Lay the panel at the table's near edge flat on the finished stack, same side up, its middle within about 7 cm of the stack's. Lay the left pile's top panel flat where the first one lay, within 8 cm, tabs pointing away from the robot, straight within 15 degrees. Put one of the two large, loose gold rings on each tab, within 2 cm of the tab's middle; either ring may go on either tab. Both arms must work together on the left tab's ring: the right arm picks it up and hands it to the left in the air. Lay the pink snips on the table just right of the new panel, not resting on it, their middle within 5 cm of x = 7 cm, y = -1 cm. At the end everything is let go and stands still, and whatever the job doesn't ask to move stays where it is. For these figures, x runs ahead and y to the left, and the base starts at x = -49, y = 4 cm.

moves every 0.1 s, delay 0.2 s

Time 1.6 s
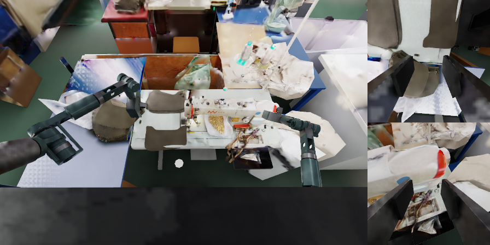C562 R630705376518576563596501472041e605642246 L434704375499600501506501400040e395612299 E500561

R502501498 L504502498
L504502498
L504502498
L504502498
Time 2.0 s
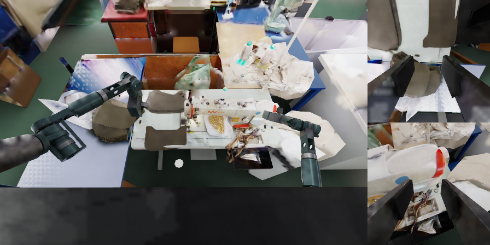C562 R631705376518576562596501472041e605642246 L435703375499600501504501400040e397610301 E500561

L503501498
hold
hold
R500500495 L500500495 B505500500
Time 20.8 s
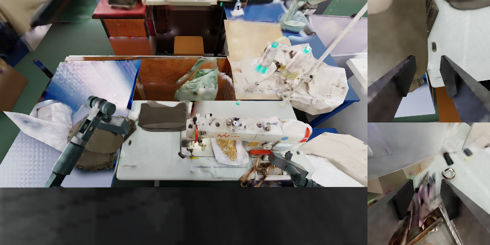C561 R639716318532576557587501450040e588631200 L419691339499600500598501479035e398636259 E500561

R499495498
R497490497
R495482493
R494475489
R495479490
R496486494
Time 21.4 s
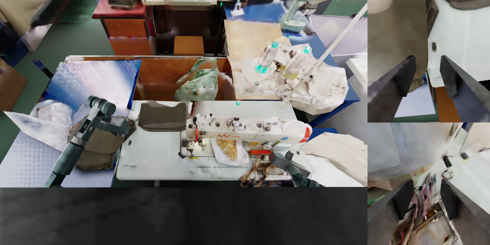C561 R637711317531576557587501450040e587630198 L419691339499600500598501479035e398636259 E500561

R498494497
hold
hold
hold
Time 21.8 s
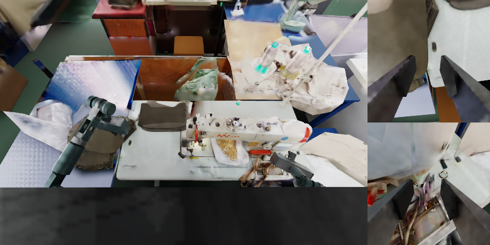C561 R635706314532576557587501450040e584628196 L419691339499600500598501479035e398636259 E500561

R502505501499503500500
R503510503499506500500
R504516507500506500500
R505522508500505500500e498508517
R504518507500503500500e507507511
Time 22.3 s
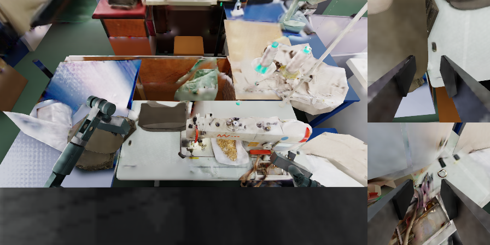C561 R637709315535576554584500445040e581629199 L419691339499600500598501479035e398636259 E500561

R503512506
R502509504
R502507503
R501504502500500500461
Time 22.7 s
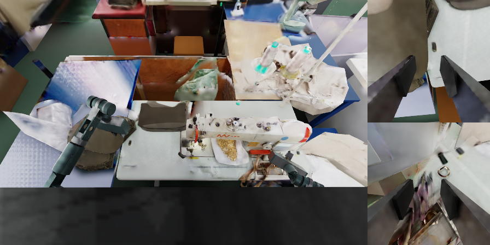C561 R639716317537576553582500442040e582631203 L419691339499600500598501479035e398636259 E500561

R500501500500500500461e506501499
R500500500500500500482e505500498
hold
hold
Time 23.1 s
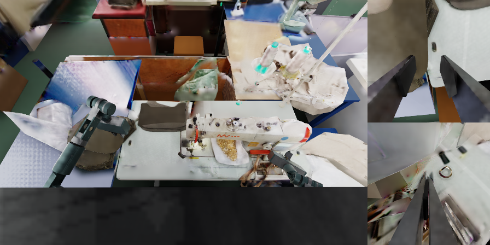C561 R639716318537576553582500442000e583632204 L419691339499600500598501479035e398636259 E500561

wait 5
R500500500500500500539
R500500500500500500539
R500500500500500500522
hold
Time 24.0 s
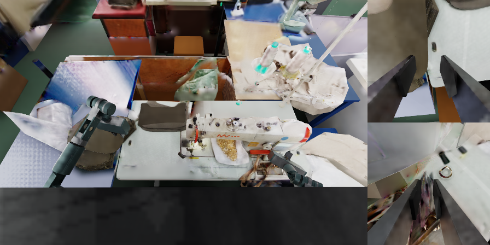C561 R639716318537576553582500442040e583632204 L419691339499600500598501479035e398636259 E500561

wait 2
R499496498
R497491496
R494481493
R492473490501500501500e501491480
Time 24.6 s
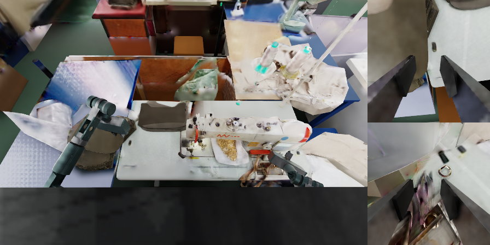C561 R639715317537577553582500442040e583631203 L419691339499600500598501479035e398636259 E500561

R494478491e505492482
R496486493
R498494497
hold
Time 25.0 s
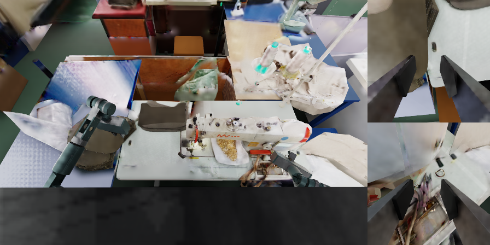C561 R636706314537576553582501442040e583629197 L419691339499600500598501479035e398636259 E500561

hold
hold
R500505503500497500500
R501510504500494499500
R503517506499493499500
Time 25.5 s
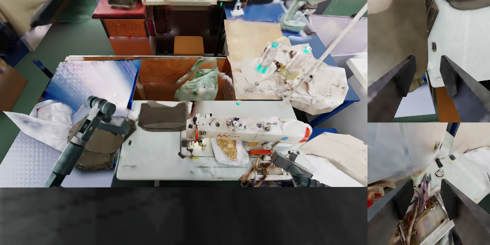C561 R636705314536576554582501443040e584628196 L419691339499600500598501479035e398636259 E500561

R504522509499493500500
R504518508500496500500
R504513506
R502509504
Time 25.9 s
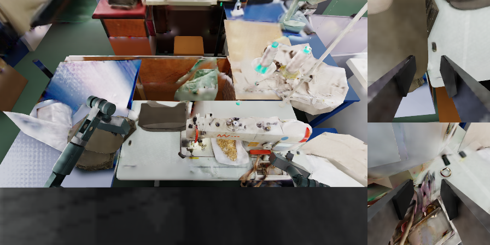C561 R637713317532576556587500451040e593630197 L419691339499600500598501479035e398636259 E500561

R501507503
R501503502500500500461
R500501501500500500461
R500500500500500499482
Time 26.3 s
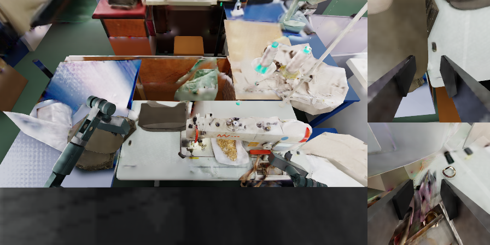C561 R638716318531576556587501451018e594631198 L419691339499600500598501479035e398636259 E500561

hold
hold
hold
hold
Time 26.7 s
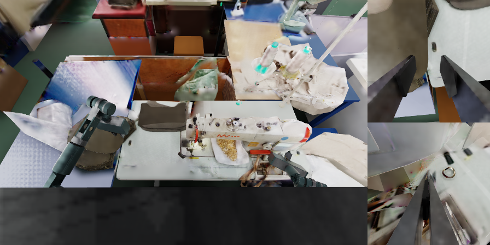C561 R638716318532576556587500451000e594631199 L419691339499600500598501479035e398636259 E500561

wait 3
R500501500500500500539
R500501500500500500539
R500500500500500500523
hold
hold
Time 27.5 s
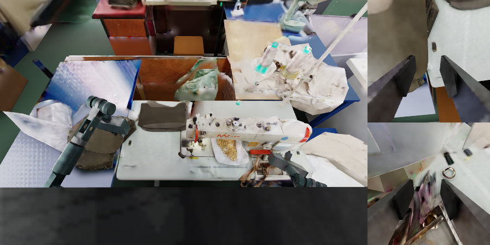C561 R638716318532576556587500451040e594631198 L419691339499600500598501479035e398636259 E500561

hold
R499496498
R497491496
R495481492
R493474489500500501500
R495479490
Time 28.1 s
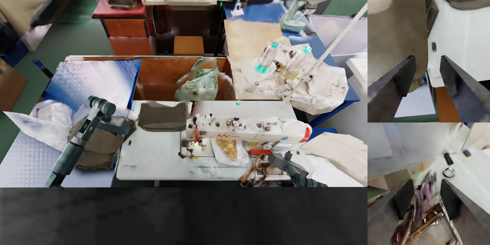C561 R637714317532576556587500451040e593630197 L419691339499600500598501479035e398636259 E500561

R497486493
R499494497
hold
hold
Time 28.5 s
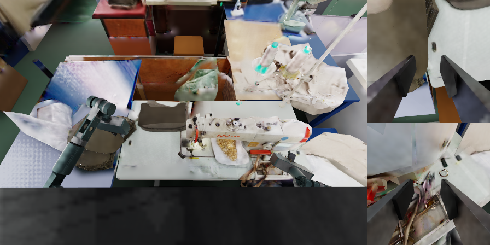C561 R635705314531576557587501451040e592628192 L419691339499600500598501479035e398636259 E500561

hold
R502505502500503500500
R504510505500506500500
R506516508501506501500
R507521511501506501500
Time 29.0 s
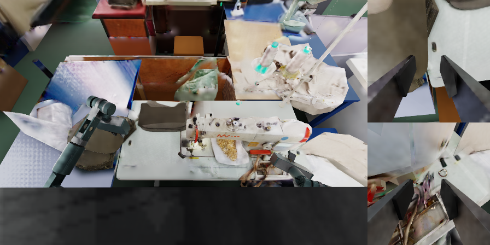C561 R636707314533576555585500448040e589629195 L419691339499600500598501479035e398636259 E500561

R506519508500504500500
R503513507
R502509504
R502508502
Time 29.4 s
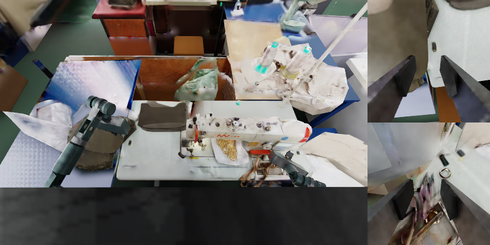C561 R638714318536576554582501443040e586631201 L419691339499600500598501479035e398636259 E500561

R501504502500500500461
R500501501500500500461
R500500500500500500482
hold
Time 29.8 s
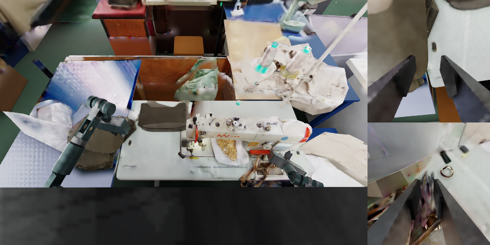C561 R639716318536576554582501443000e586632202 L419691339499600500598501479035e398636259 E500561

hold
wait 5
R500500500500500500539
R500501500500500500539
R500501500500500500522
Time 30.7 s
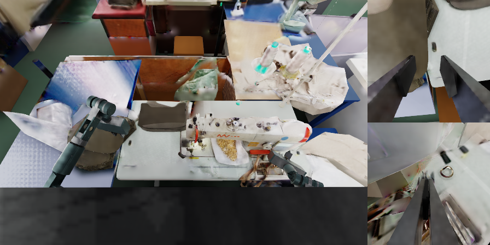C561 R639716318536576554582501443009e586632202 L419691339499600500598501479035e398636259 E500561

hold
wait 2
R498495498
R497490497
R495481493
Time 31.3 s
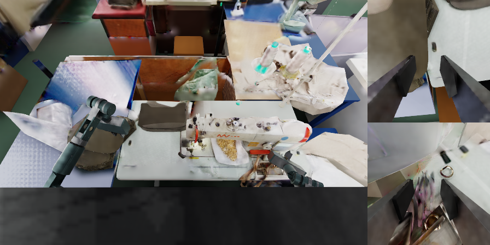C561 R639716318536576553582501443040e586631201 L419691339499600500598501479035e398636259 E500561

R493474490
R494479491
R496487494e504495488
R498494497e506498493
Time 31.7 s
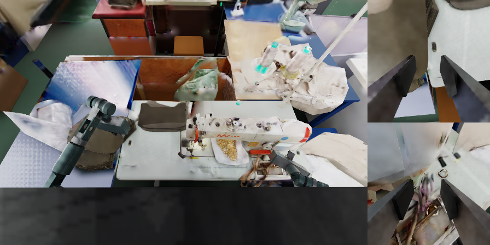C561 R636707315536576554582501443040e584629198 L419691339499600500598501479035e398636259 E500561

R500498500
hold
hold
R500505502500494500500
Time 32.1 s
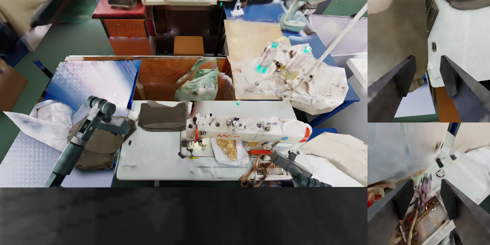C561 R636706314536576553582501443040e588629195 L419691339499600500598501479035e398636259 E500561

R500508504500490500500
R502515506499487499500
R502519509499485499500
R503519508499490499500
R504517507500497499500
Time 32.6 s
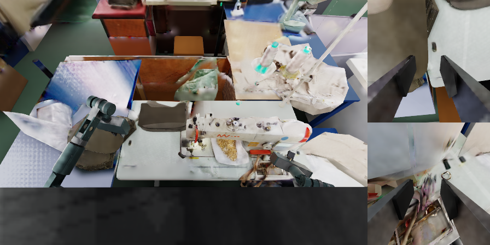C561 R636710317528576559590501456040e598629194 L419691339499600500598501479035e398636259 E500561

R502512506
R501508504
R500504502500500500461
R500501500500500500461
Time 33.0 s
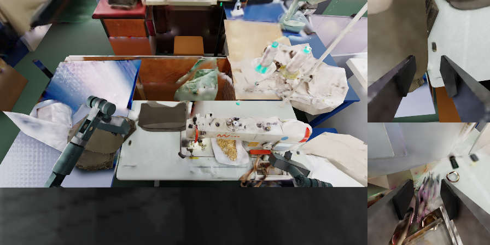C561 R637716319525576560592501460040e606630196 L419691339499600500598501479035e398636259 E500561

R500501500500500500482
hold
hold
hold
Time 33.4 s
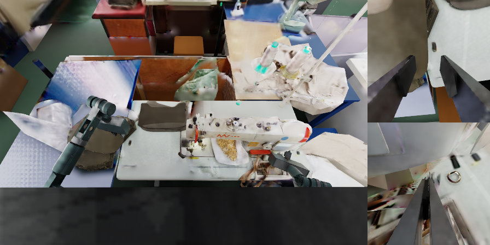C561 R637716319525576560592500460000e606630196 L419691339499600500598501479035e398636259 E500561

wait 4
R500500500500500500539
R500500500500500500539
R500500500500500500522
hold
hold
hold
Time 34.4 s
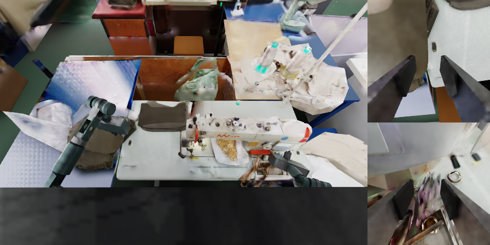C561 R637716319525576560592500460040e606630196 L419691339499600500598501479035e398636259 E500561

R499495498
R498490496
R497481492
R495473489
R496478490
R498486493
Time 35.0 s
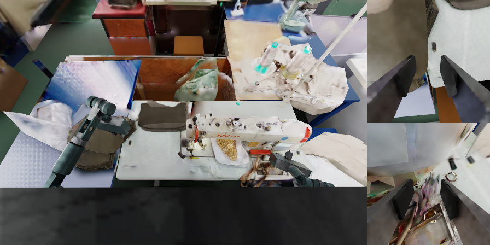C561 R635711317525576560592500461040e606628193 L419691339499600500598501479035e398636259 E500561

R499494497
hold
hold
hold
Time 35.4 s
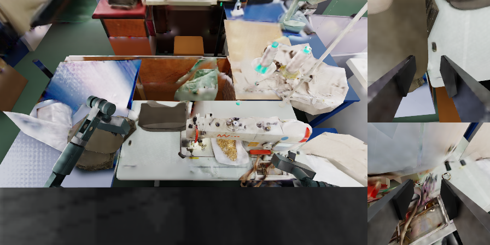C561 R635706315525576560592500461040e606626190 L419691339499600500598501479035e398636259 E500561

R502505502500498500500
R503510504500496500500
R505517507499495500500
R505522509499495500500
R504519509500497500500
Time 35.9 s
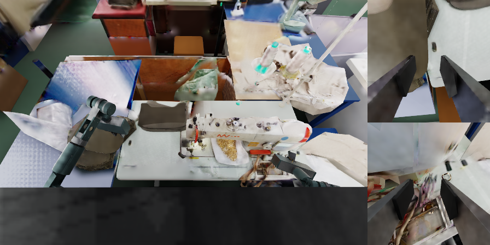C561 R636708316523576560593501464040e609626190 L419691339499600500598501479035e398636259 E500561

R503514506
R501509504
R501507503
R501504502500500500461
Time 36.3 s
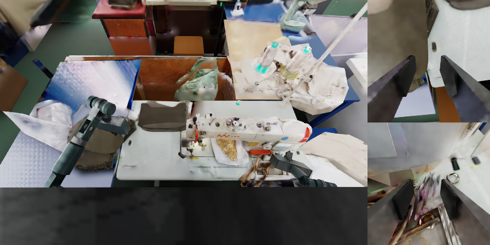C561 R637716319521576561594501467040e614628195 L419691339499600500598501479035e398636259 E500561

R500501501500500500461
R501500500500500500482
hold
hold
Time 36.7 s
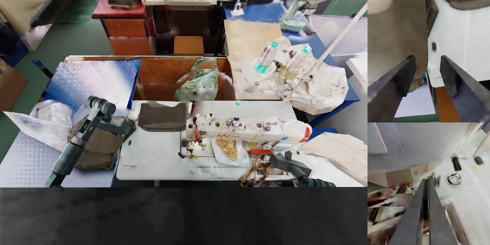C561 R637716320521576561594501467000e614628196 L419691339499600500598501479035e398636259 E500561

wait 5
R500500501500500500539
R500500500500500500539
R500500500500500500522
hold
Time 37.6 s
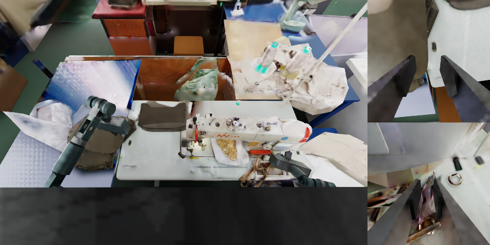C561 R637716320521576561594501467040e614628195 L419691339499600500598501479035e398636259 E500561

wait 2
R499495498
R498490496
R497481492
R497474488500499499500
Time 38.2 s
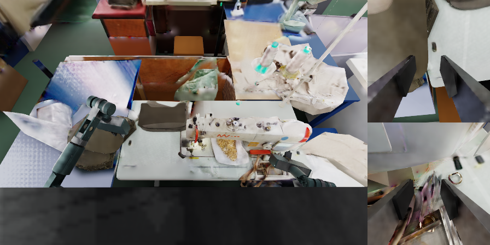C561 R636715319520577561595501468040e614627194 L419691339499600500598501479035e398636259 E500561

R497478490
R498486493
R499493497
hold
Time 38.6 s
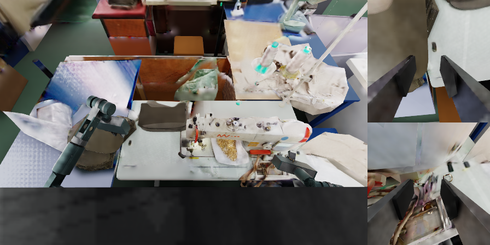C561 R635706315520576561595500469040e614625189 L419691339499600500598501479035e398636259 E500561

hold
hold
R503506502
R505511504
R506517507
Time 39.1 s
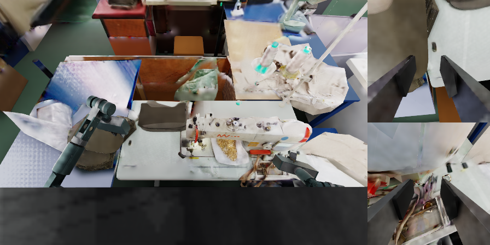C561 R635706315520576561595500468040e615625189 L419691339499600500598501479035e398636259 E500561

R507522510501499500500
R505519508
R502514506
R501510505
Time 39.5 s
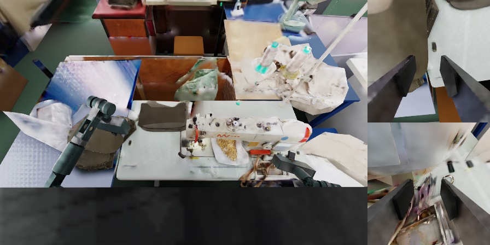C561 R639714318520576562595500468040e617626193 L419691339499600500598501479035e398636259 E500561

R501507504
R501504502500500500461
R500501501500500500461
R500500500500500500482
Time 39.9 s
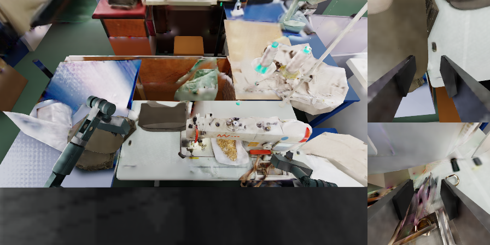C561 R639716320520576562595501468019e617628195 L419691339499600500598501479035e398636259 E500561

hold
hold
hold
hold
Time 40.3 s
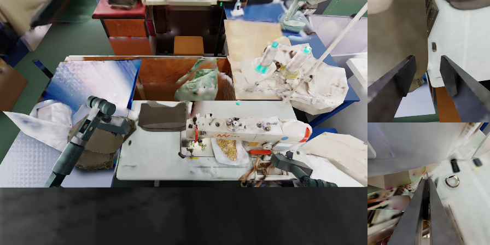C561 R639716320520576562595501468000e617628195 L419691339499600500598501479035e398636259 E500561

hold
hold
hold
R500500500500500500539
R500500500500500500539
R500501500500500500522
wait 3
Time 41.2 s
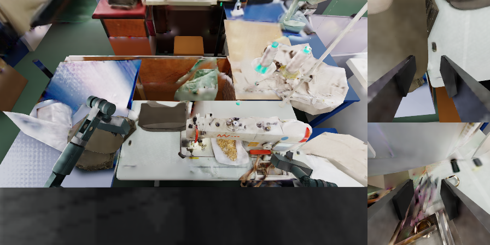C561 R639716320520576562595501468040e617627195 L419691339499600500598501479035e398636259 E500561

R499495498
R498490496
R497481491
R496473487499500500500
R497478490
R498486494
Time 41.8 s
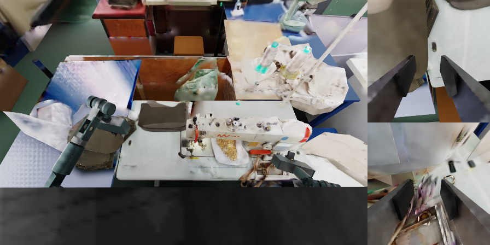C561 R637709316520576561595500469040e617626191 L419691339499600500598501479035e398636259 E500561

R499494496
hold
hold
hold
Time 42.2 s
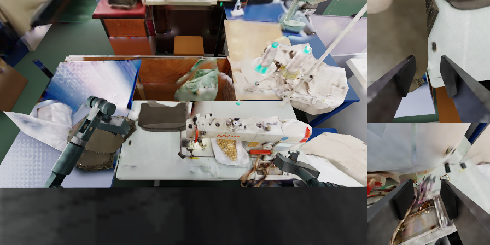C561 R637706315520577561595500469040e617624188 L419691339499600500598501479035e398636259 E500561

R500506503500498500500
R499510507
R501517510500497500500
R501522513500497500500
R502519510
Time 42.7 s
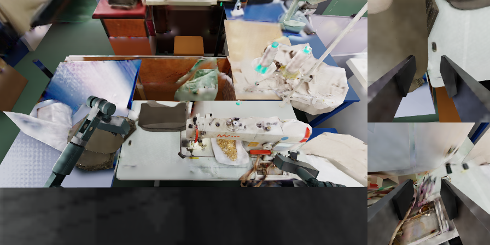C561 R637709317518576562596501471040e619625191 L419691339499600500598501479035e398636259 E500561

R500513507
R501510504
R501508504
R500504502500499500461
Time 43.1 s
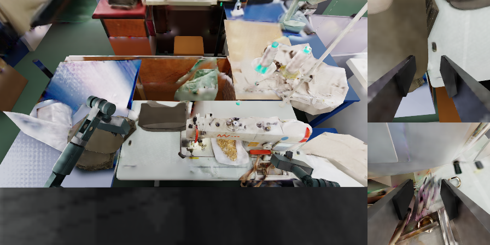C561 R637716320517576562596501472040e621627195 L419691339499600500598501479035e398636259 E500561

R500501501500499500461
R501500500500500500482
hold
hold
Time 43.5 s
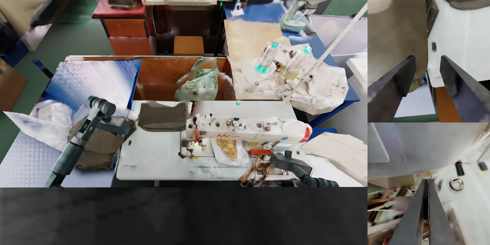C561 R638716321517576563596500473000e621627196 L419691339499600500598501479035e398636259 E500561

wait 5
R500501500500500500539
R500501500500500500539
R500500500500500500522
hold
hold
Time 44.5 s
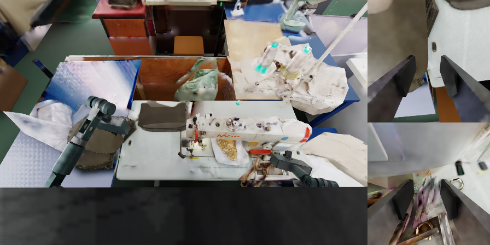C561 R638716321517576563596500473040e621627196 L419691339499600500598501479035e398636259 E500561

hold
R499495497
R499490495
R498481491
R497474488
R497479490
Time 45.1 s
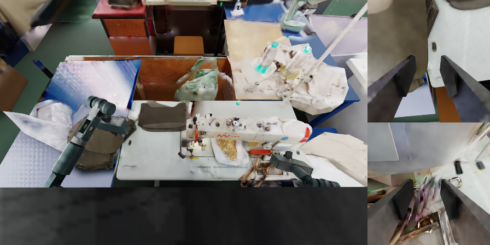C561 R637712319517576562596500474040e621626193 L419691339499600500598501479035e398636259 E500561

R498486493
R500493497
R500499499e495501499
R500500499e495502500
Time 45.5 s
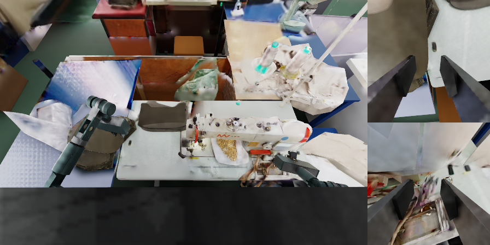C561 R636706316517576562596501474040e621623189 L419691339499600500598501479035e398636259 E500561

hold
hold
hold
hold
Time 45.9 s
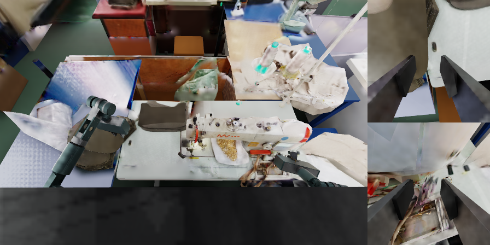C561 R636706316517576562596501473040e620623189 L419691339499600500598501479035e398636259 E500561

R501506502
R501511505
R501517508
R502522510500499500500
R502518508
R502513506
